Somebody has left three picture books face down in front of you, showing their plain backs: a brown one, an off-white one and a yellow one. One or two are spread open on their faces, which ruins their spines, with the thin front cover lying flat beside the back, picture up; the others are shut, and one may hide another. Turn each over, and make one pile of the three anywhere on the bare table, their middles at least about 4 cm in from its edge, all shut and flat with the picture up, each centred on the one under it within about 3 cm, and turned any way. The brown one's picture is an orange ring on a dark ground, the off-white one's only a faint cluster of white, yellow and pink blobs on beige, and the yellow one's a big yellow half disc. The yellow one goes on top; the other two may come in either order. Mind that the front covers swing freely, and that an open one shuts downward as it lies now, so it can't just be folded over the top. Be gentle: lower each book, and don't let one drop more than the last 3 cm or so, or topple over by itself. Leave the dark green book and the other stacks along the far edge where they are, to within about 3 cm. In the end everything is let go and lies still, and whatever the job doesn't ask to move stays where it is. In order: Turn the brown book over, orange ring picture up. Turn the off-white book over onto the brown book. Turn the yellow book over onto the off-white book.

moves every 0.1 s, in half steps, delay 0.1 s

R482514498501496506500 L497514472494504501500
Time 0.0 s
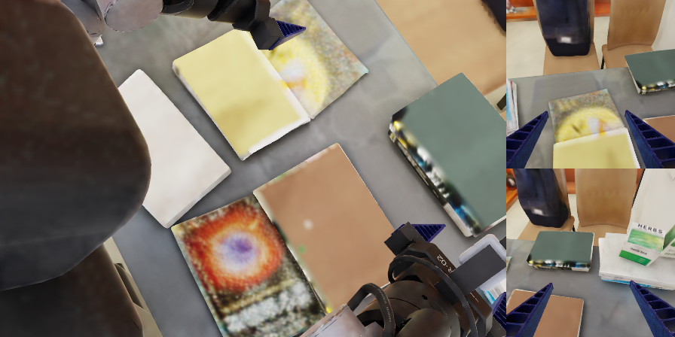C572 R568691286562559552563503422104e482686223 L515694379574561530539499408104e416687334

R466530496504494512500 L494526445487508501500
R460538492503494514500e485496447 L494532431484510502500e460498502
R458536494504494512500e490492433 L492532434484510502500e454494515
R457538492502492511500 L490534433486510503500
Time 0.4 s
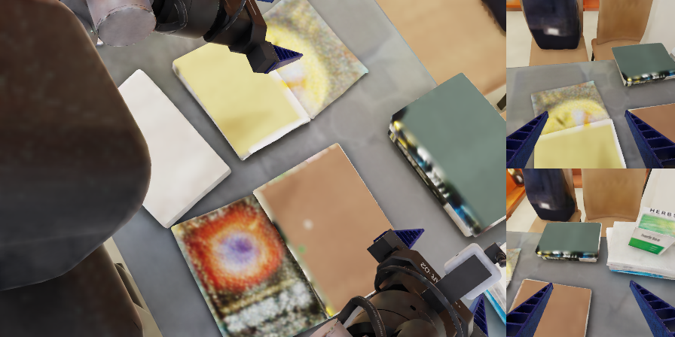C572 R561696286555562556565510425104e480685218 L514699369575563521534491406104e413687333

R456538494503492514500 L493532432486510503500
R458536494503492514500e490486447 L494532431484510502500e463492509
R461536493504494512500e494482438 L493532432484510502500e458490520
R458540491503492514500 L488534432488510504500
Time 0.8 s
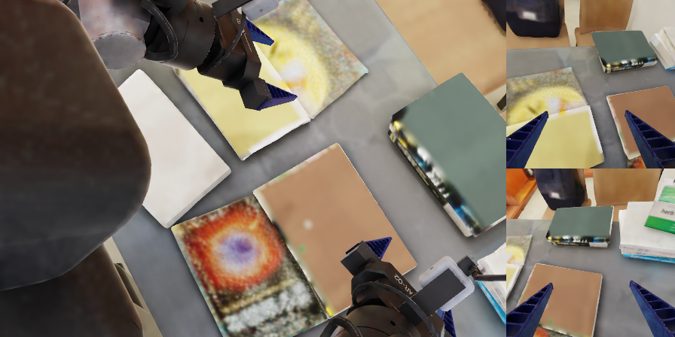C572 R553703285546565561568518429104e476683208 L513705355575566509528481406104e406686333

R456540494503492514500 L491534431486510503500
R461538490503492514500 L493534432484510502500e471490511
R458538494504492515500e486484464 L493536432483510503500e470488523
R462540491503494514500e489484463 L490540433485512504500
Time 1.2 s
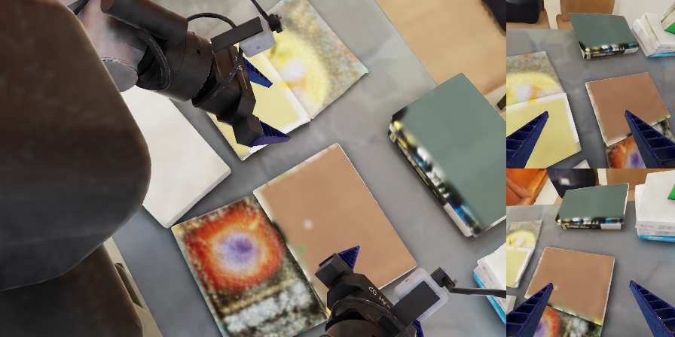C572 R543711284535567566570528434104e472681201 L511712340574567495521470407104e400684333

R458544491503492514500 L490540433483510503500
R461540493503492514500 L490538440486508503500
R476526493500496510500 L494524459490506500500e487492515
R483520496503496507500 L495520468490506500500e489492527
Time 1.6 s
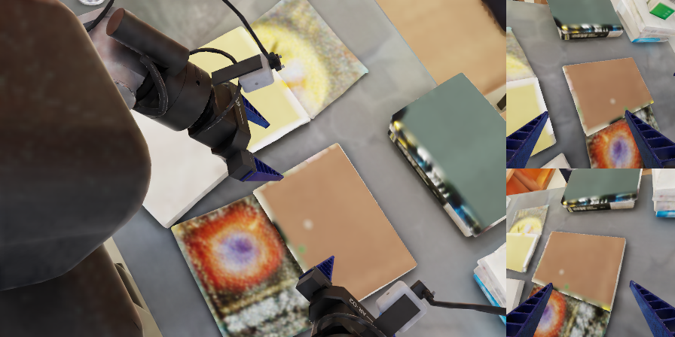C572 R536718283526568568570535438104e470679196 L510718329573567485516462409104e397683333

R481522497503496507500 L495522472492506502500
R483526493502498508500 L496520471492506502500
R485518497502496508500 L495516475493506503500
R488516497501496506500 L495514479496504502500
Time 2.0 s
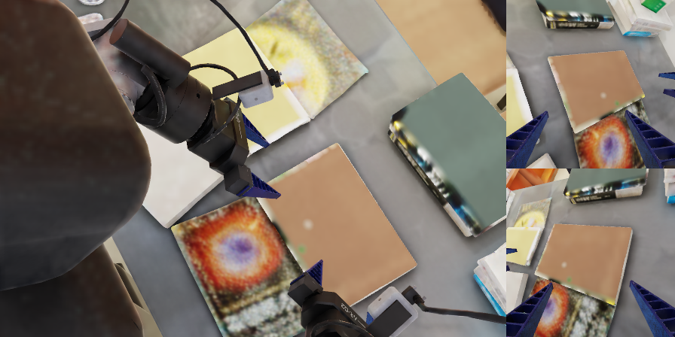C572 R532723282520568571570541441104e468678195 L509722323572566478512456411104e395682335

R492512497 L497512486496502502500
R492510497501500503500 L498510489496502502500e497496515
R491508499499498504500 L499508487496502499500e498496518
R493508500 L499508487497504501500
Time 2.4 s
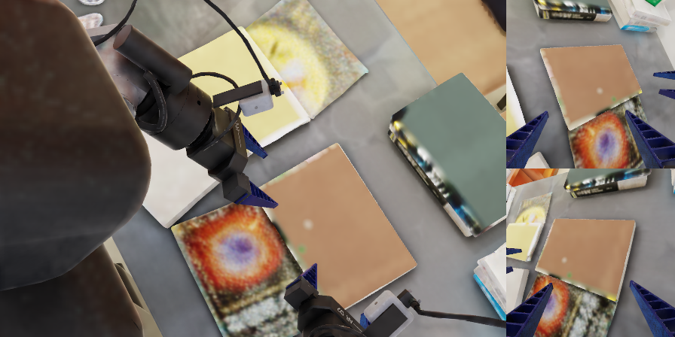C572 R531724282518568571569543442104e468678194 L509724320571566475511454412104e395682336

R493508500501498503500 L496510488
R493508500 L498508492497502501500
R497506498 L499504494
hold
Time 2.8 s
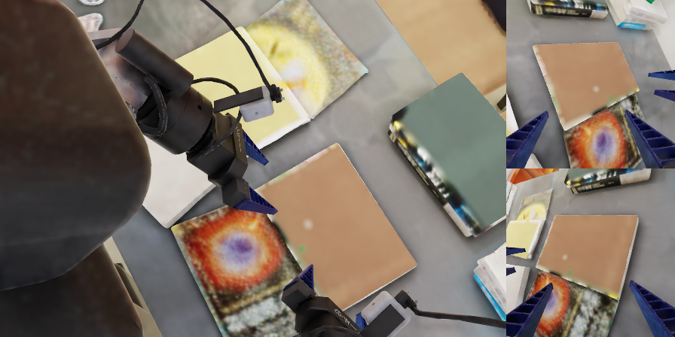C572 R530726282516568571569543442104e468678194 L509725319571565473510453413104e395682337

hold
hold
R499506502 L498506499
R498510503 L498512499
R496510502 L498514499
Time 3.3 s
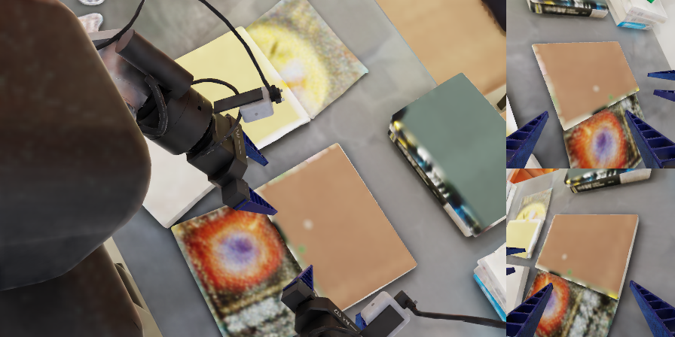C572 R530726282516568571569543443104e468678194 L509725318571565473510453413104e395682337

R496510502 L499514497
R498512503 L501512496
R498512503 L499512497
R499512502 L499512497
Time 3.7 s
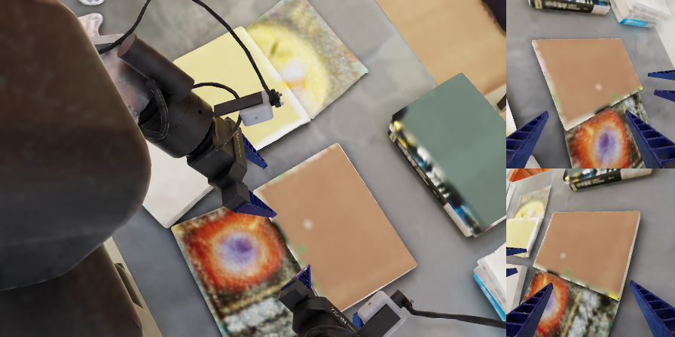C572 R529728282516568571569544443104e467678195 L509728318570566473510453413104e395682337

R498512503 L499512497
R498510503 L501512496
R498510503e506498494 L499512497
R499512502e506498494 L499514497
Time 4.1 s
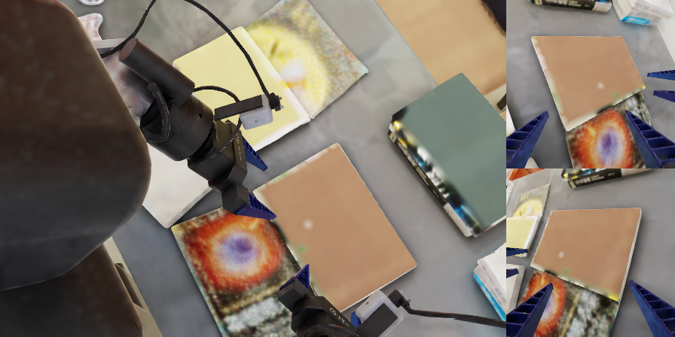C572 R529731283516568571569544443104e467678195 L509730318571566473510453412104e395682337

R498512499 L499512497
R497512501 L501512496
R499512502 L502512497
R499512502 L499512497e500498510
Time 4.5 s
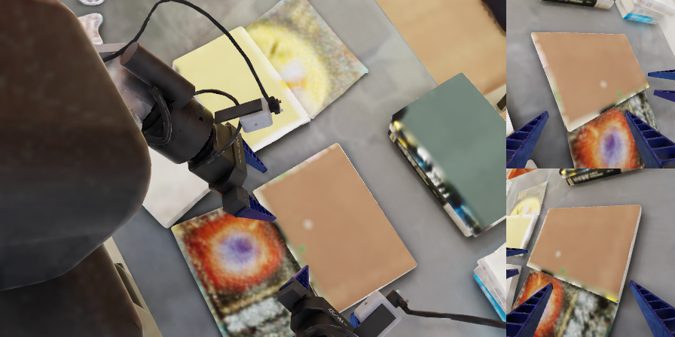C572 R529733283516568571569543443104e467678195 L508733318570566473510453412104e395682336

R499510502 L501510498e500498510
R498510503 L501512498
R498510503 L501510498
R499510502 L501510498
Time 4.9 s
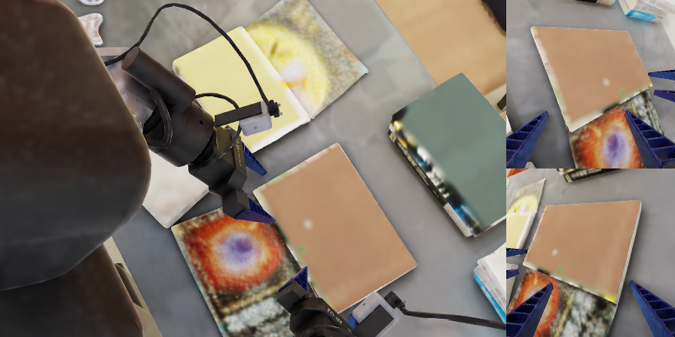C572 R529735283516569571569543442104e467678195 L508735318570566473510453413104e395682337

R501510503 L503510499
R501510503 L501512498
R500500500 L500500500
R500500500 L500500500500500500500
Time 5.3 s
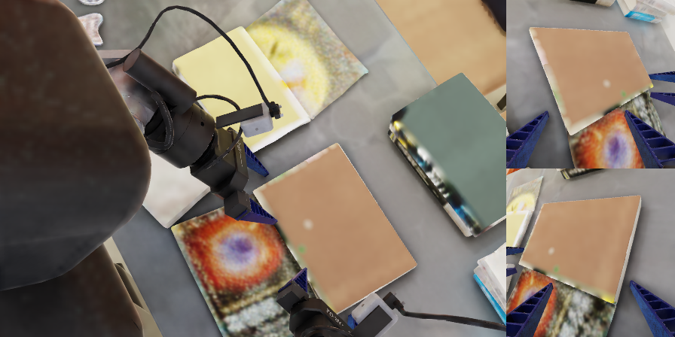C572 R529737283516569571569543442104e467678195 L509736317571565473510452413103e395682337

hold
hold
hold
hold
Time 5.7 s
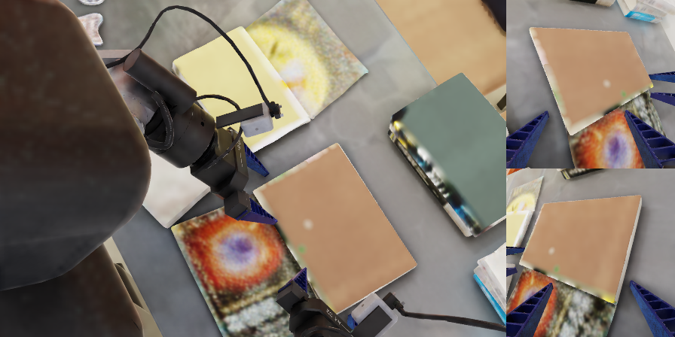C572 R528737282516568571569544443104e467678196 L509736318571565473510453413103e395682337

R492490509 L499496487
R483480515 L499492477501500503500
R480484518 L502492475
R487494515 L511494481
R489500517 L508498484
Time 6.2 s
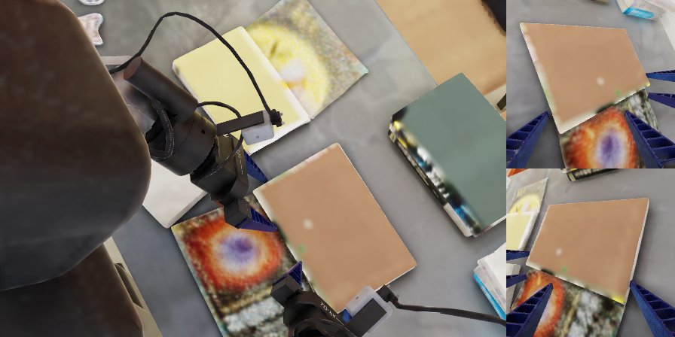C572 R527735285517569571569543442104e466678196 L509735314570566473511453412103e395683335

R487500520e507500497 L510496482e508502506
R487474515507498493500e490490483 L508470484500502490500e491494513
R485448512514496483500 L504444483502506479500
R489428512518496476500 L506420485505508472500
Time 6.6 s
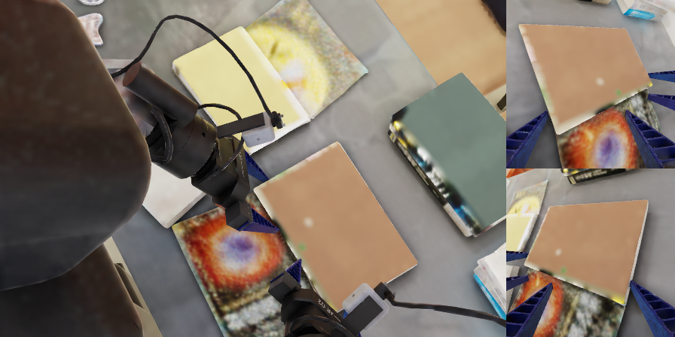C572 R527733285521567572571540442104e464677194 L509734314572565475510455411104e395682336

R495420511520498475500 L508412484504510469500
R502418511521498473500 L512410486504510469500
R503420509521498473500 L512410489504508469500
R507426507521498473500 L516414491506508470500
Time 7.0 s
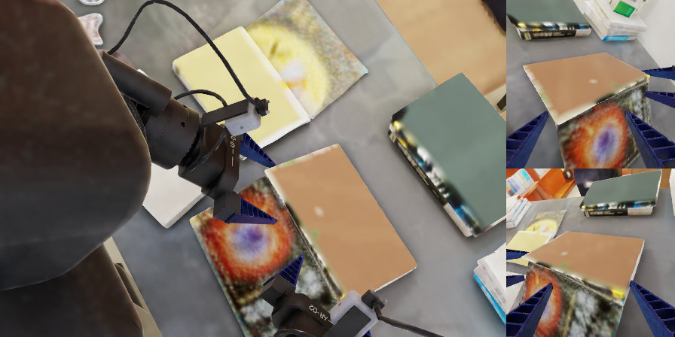C572 R528718285532552579579531447104e456672189 L510719315582551474497460408104e388679339

R509430508518498474500 L516420494506510470500
R510440510518498474500 L516428494506510470500
R512444511519498472500 L518434495507510471500
R503474507510498485500 L512458493504506483500
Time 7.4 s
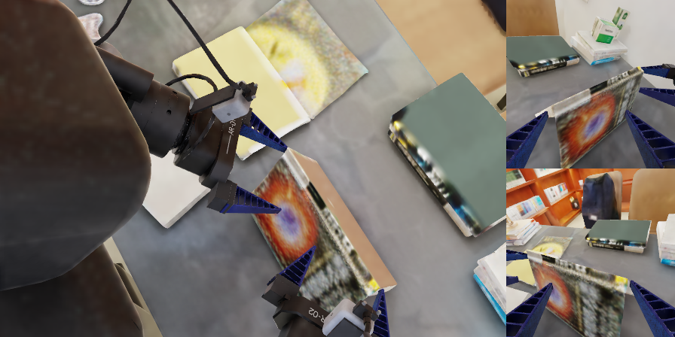C572 R532704286541533585585520451104e454667184 L513705316589536472484467407104e385676344

R494494506 L507478493500504493500
R491500506 L503488492
R491498506 L503488492
R491498506 L503490492
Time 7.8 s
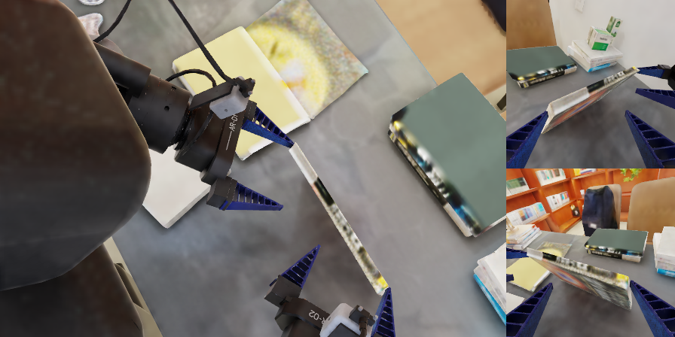C572 R533703286543529586586517451104e455666182 L514703316590533471481469407104e385675347

R493496507 L503490492
R493496507 L503490492e501504491
R493496507 L503490492e501504491
R493496507 L503490492
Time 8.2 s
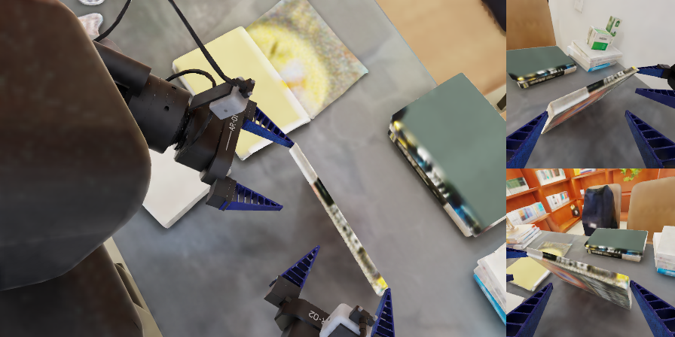C572 R533703286543529586586517451104e454666182 L514703316590533471481470407104e386675346

R493496507 L503490492
R493496507 L503490492
R493488510493498514500 L507480490490500510500
R495478511486496527500 L510470490484500523500
R503464514488496525500 L518456491483498522500
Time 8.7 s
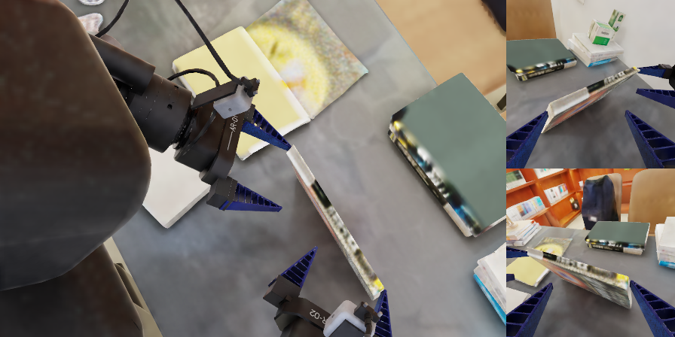C572 R532704286540537584584522451104e456668184 L513703315587539470484465408104e388676345

R503468514488496525500 L519460489481498521500
R503476517486496527500 L519466486480500523500
R506478516485494526500 L522470486480500523500
R508482517485494526500 L525472485480500523500
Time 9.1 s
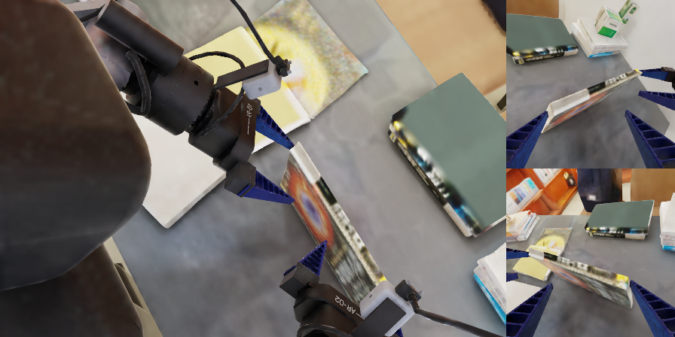C572 R534700286528557577577534447104e472673189 L516700316577554466498450414104e401680348

R508484520486494527500 L525478485480500523500
R509490523488494528500 L527482489480502523500
R509492523488494528500 L528486490479502524500
R512496525488494528500 L533490494480502523500
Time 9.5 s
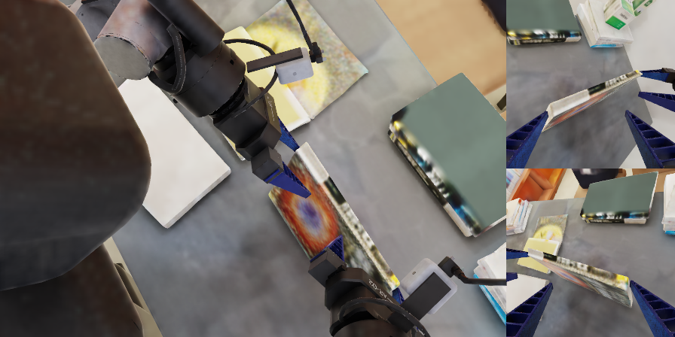C572 R538700287516569571571542443104e491674193 L519700316567563461509441420104e415681352

R514500529487496530500 L537492499480502523500
R527508538493496517500 L549498509485502512500
R542512548501496506500 L563504518493502500500
R545524547505496503500 L563514518496502495500
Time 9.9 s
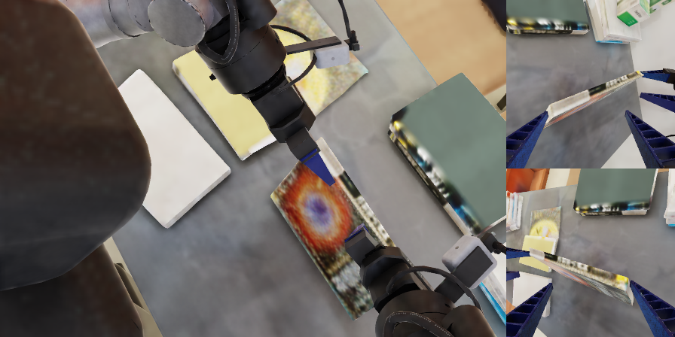C572 R545702291505576564565546440104e507672202 L527702321558568455518436425104e428678356

R542528548506496502500 L561520517497502493500
R537536545507496504500 L558530515497502493500
R534540542508494506500 L553536511500502493500
R527546538510494507500 L544544506501502491500
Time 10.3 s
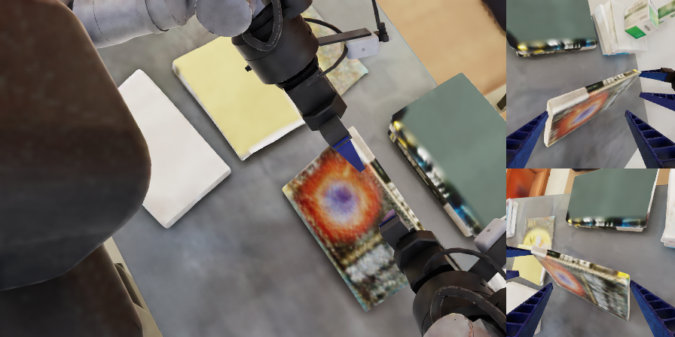C572 R556710297504575566566548442104e512671209 L538709327560567456516436425104e434677357

R521550536513494506500 L541550504502502489500
R510552531510494507500 L531552497501502491500
R504552527510494507500 L523552491500502493500
R496546524508494506500 L516546487499502494500
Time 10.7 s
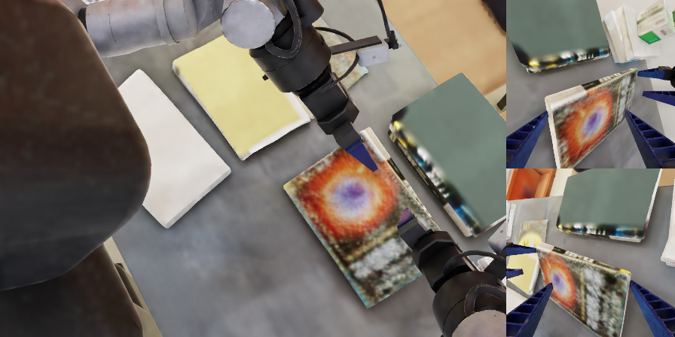C572 R563721301501572570567552446104e513672214 L544721331563565458512438422104e436677354

R491542520507496507500 L510542482498502496500
R488534518507496504500 L505538479
R484532516507498504500 L501534477496502495500
R494516498505498503500 L492516494
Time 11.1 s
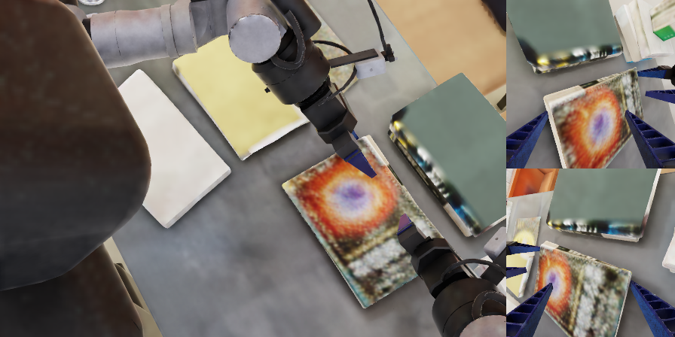C572 R564731301499570572566554449104e513672217 L545731332565564459510439421104e436678353

R504502483504498505500 L481500511e483494522
R509492487 L489492512e489492524
R514482483 L490484518
R511470481 L490468515
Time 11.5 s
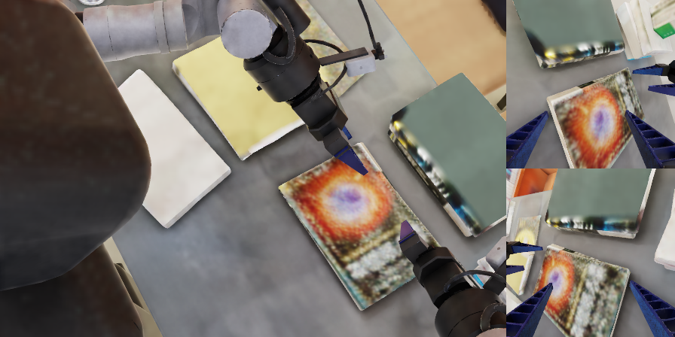C572 R564731299496568573566557450104e514672217 L542731333565562457509437423104e434678355

R512456486 L494454515
R504452493 L498450506
R501470498 L501468503
R501490498 L502486504
